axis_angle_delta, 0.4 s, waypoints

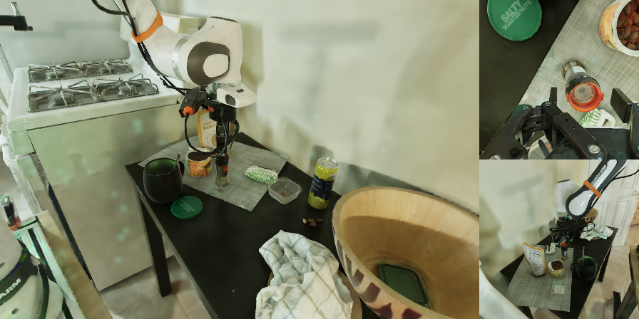R 526 67 121, 0 2 -100, 69 73 1, 66. Camera 102 -418 505, 61 59 -53, 72 -70 4

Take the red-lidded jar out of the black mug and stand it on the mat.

position: 0.4 -0.1 2.4; rotation: -0.72 -0.46 0.52 0.5; gripper: 6.6
